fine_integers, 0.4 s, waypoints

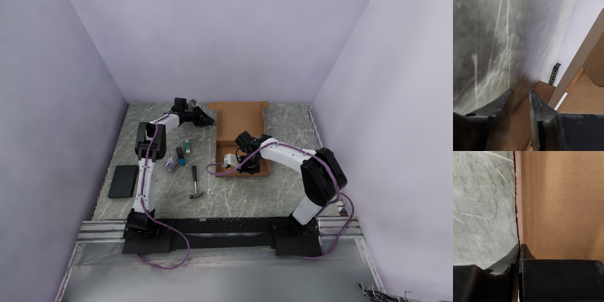R 241 -134 52, 0 17 -99, 100 1 0, 2. L 557 62 48, 35 -83 -42, 17 -39 91, 20. Camera -124 5 855, 52 -3 -86, -2 -100 2
24093,-13352,5236,-21251,-21441,-1846,165,55674,6240,4849,19735,4109,2513,2010

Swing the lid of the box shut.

23951,-13356,4855,-21202,-21339,-1757,0,55590,2610,9700,18713,3520,2404,2002
